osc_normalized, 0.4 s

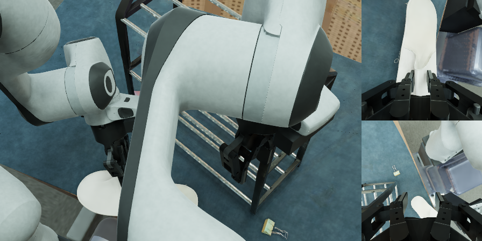R 191 -154 404, -14 -5 -99, -90 42 11, 47. L 232 122 78, -38 -41 -83, -84 -22 49, 20. Camera -159 -184 1013, 52 22 -83, 39 -92 0

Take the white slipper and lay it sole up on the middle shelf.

[0.034, 0.253, -0.030, -0.039, 0.086, -0.062, -0.11, 0.102, 0.062, 0.314, -0.018, -0.182, -0.274, 1.00]
